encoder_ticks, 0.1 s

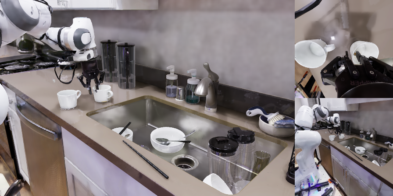R joints 60 55 -31 -65 23 117 130, 605 495 58, 9 -1 -100, 99 -15 9, 34. Camera 17 -544 436, 63 70 -34, 74 -67 0
2726,2671,1690,1313,2312,3379,3532,34

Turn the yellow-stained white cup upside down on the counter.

2726,2640,1687,1302,2310,3368,3522,36
